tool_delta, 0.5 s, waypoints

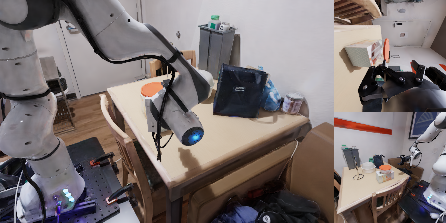R -16 437 763, -26 14 96, -4 -99 13, 88. Camera 698, 0 57 82, 100 0 0

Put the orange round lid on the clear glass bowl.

done
